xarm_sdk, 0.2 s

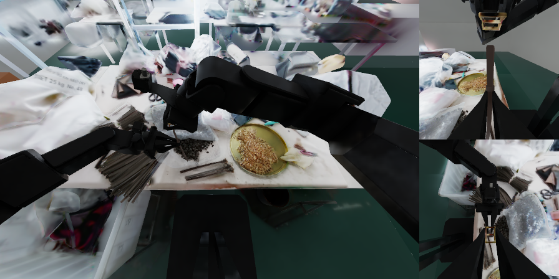R 407 134 384, 1 68 -74, 100 -1 1, 18. L 408 135 275, 0 -100 0, -100 0 0, 8. Base. Camera 216 24 639, 49 -1 -87, 0 -100 1
right.set_servo_cartesian([407.4, 133.6, 384.1, 179.2, -42.6, 90.1])
right.set_gripper_position(152)
left.set_servo_cartesian([408.3, 134.7, 275.2, 171.2, -89.9, -81.4])
left.set_gripper_position(65)
base.move(0.0, 0.0, 0.0)

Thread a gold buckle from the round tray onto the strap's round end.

right.set_servo_cartesian([407.9, 134.9, 379.5, 179.2, -42.6, 90.1])
right.set_gripper_position(98)
left.set_servo_cartesian([408.3, 134.6, 275.1, 146.3, -90.0, -56.7])
left.set_gripper_position(0)
